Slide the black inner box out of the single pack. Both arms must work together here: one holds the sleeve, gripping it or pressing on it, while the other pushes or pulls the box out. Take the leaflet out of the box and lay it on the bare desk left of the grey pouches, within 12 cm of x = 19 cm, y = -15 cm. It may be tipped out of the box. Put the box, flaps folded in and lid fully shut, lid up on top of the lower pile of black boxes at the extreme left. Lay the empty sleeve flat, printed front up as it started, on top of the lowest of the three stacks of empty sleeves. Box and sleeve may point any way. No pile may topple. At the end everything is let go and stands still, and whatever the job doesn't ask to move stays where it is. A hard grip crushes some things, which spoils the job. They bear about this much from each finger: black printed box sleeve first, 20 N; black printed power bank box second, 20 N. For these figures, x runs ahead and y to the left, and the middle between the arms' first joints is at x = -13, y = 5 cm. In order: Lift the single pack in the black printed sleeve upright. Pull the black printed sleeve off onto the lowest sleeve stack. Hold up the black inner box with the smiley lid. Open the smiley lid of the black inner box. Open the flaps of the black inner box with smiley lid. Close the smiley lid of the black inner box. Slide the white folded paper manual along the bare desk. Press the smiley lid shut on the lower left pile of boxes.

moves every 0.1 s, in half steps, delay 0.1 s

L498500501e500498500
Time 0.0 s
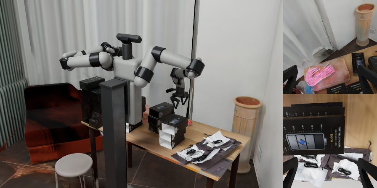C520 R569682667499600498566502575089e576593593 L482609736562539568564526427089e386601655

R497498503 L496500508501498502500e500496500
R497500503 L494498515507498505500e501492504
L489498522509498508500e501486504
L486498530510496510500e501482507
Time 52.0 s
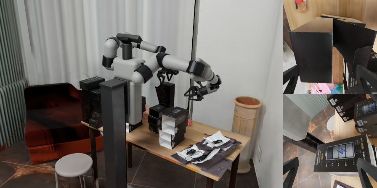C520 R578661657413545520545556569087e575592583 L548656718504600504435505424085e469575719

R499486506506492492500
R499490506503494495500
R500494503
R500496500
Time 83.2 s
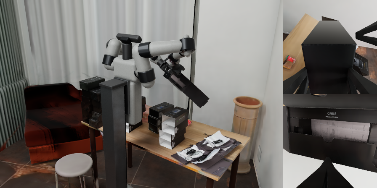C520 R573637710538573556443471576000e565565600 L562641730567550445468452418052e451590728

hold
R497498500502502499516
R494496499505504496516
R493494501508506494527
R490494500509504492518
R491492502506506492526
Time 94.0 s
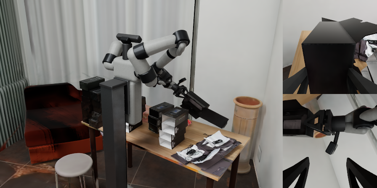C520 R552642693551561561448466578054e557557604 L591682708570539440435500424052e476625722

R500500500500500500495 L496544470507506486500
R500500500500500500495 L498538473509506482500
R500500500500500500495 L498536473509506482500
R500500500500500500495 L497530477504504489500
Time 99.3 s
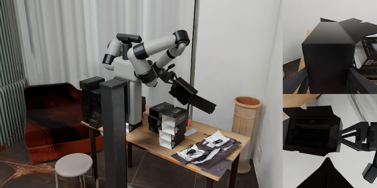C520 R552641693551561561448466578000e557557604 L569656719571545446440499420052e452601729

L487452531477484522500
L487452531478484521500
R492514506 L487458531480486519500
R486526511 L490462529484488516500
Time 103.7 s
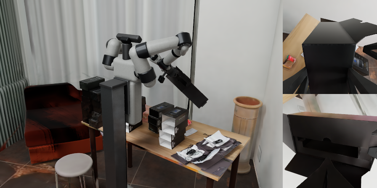C520 R566637706551561560448466578000e560560605 L562641731567550445468453418052e451588727

R557414500
R569420524
R551474541
R523522551
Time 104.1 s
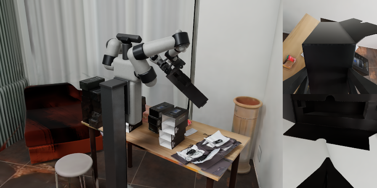C520 R578622707552560561448466578000e556558595 L562641731567550445468453418052e451588727

R503548551497498505500
R475546526
R458538503
R448546496
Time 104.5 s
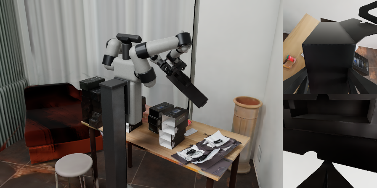C520 R580629713552561560449465579000e560560604 L562641731567550445468453418052e451588727

R450548502
R467542514
R477542519
R486534524
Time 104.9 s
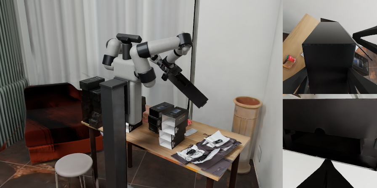C520 R572638714551561561448465578000e562562610 L562641731567550445468453418052e451588727

R499528524
R502508490
R501492460
R502484452
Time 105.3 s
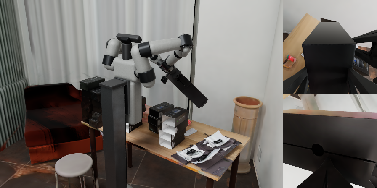C520 R572643715551562560449466579000e564564615 L562641731567550445469453418052e451588727

R499482477
R496486483
R495490478
R497490477
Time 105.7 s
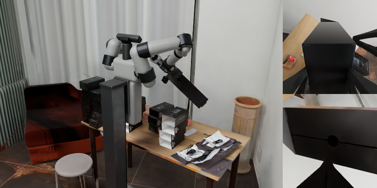C520 R573641708552561560449466579000e562562608 L562641731567550445469452418052e451588727

R497488484
R494490487
R493494488
R492492491
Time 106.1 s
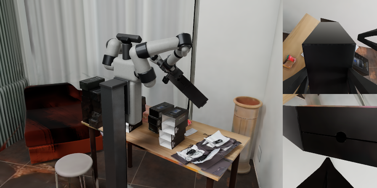C520 R574640705552561560450466579000e561561603 L562641731567550445469452418052e451588727

R492494491
R494494489
R494494492
R493494498
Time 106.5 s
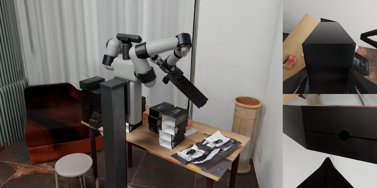C520 R574639702552561560450466579000e560560601 L562641731567550445469452418052e451588727

R493496501
R490498500
R492496499
R496496501
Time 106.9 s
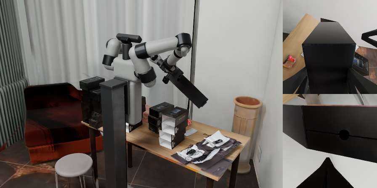C520 R573639702551561560449465579000e559560600 L562641731567550445469452418052e451588727

hold
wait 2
R529500497493500514500 L500500500506506495500
R556500493487502529500 L500500500514510489500
R560492495495508519500 L501504502512508493500
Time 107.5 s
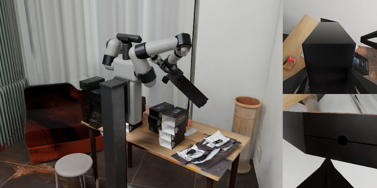C520 R574639702545567559449465579000e559560598 L562640731567550445465455418052e451588727

R555504488492506522500 L496508501512508493500
R552514488485502533500 L497508503517510489500
R556496493492506519500 L496506501511506494500
R552502491492506519500 L494512499511508494500
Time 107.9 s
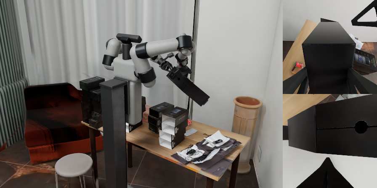C520 R587638701535577553457462582000e560562595 L563638731568550446457466416052e450588727

R549514491485502533500 L494512499515512490500
R577510493485506535500 L494512499517512489500
R569518495484506537500 L494512499517512489500
R554536497481504536500 L496510498518514488500
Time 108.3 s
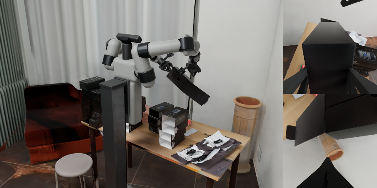C520 R599637700518587547467460586000e564564599 L563638731568550446449478417052e449589727

R551542499481502536500 L496512498518514488500
R549548503482502538500 L496512498517512489500
R546554506482504538500 L496512498517512489500
R538566508482502538500 L494512499511508494500
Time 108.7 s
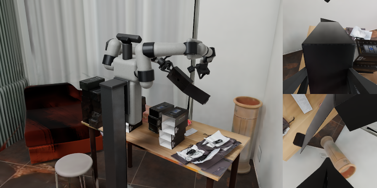C520 R611643699496593536479464591000e571573612 L563638731568550446440494420052e448590728

R533570512482502538500 L495512497
R523580512482502535500 L496510498
R511590514485500533500 L496510498
R496578511489498525500 L496510498
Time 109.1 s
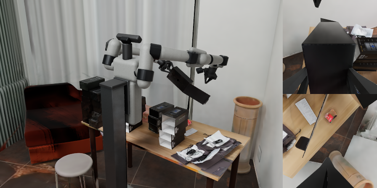C520 R620652701475593528489469594000e576589630 L563638731568550446439497421052e448590728

R481584505491498518500e507574525 L496510498
R470598501493500511500e504552507 L497508500
R470586498494500505500 L500504500
R483542476
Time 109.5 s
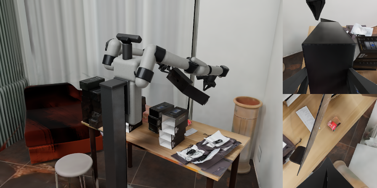C520 R616668702466591523490472596000e578601636 L563640731567550445438497421052e447590728

R491514451
R506500457
R501492458
R479496452
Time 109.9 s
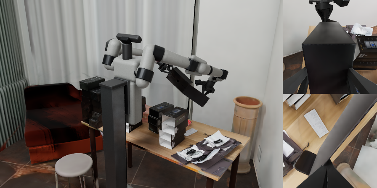C520 R614673694466591522490473596000e578598631 L563640731567550445438497421052e447590728

R474504436
R499498454500506497500e504478442
R490490462e500472443
R465490461
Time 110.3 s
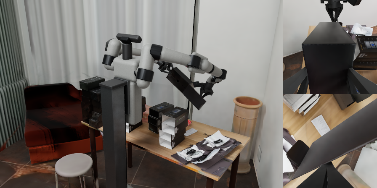C520 R609673685466591523490472596000e578591619 L563640731567550446438497421052e447590728

R452496444
R485494463
R481486474
R458480477
